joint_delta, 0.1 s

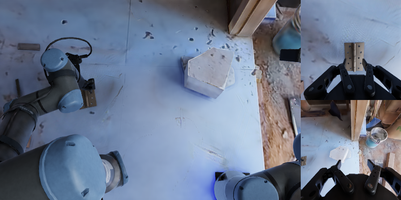R joints -72 -53 -111 -77 83 14, 370 -356 428, 50 3 -87, 2 -100 -2, 88. L joints -66 -89 -138 -43 90 10, 384 323 35, 0 -1 -100, 22 -97 1, 57. Camera 74 16 973, 29 2 -96, 3 -100 -1

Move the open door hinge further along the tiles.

L496495501503504496479
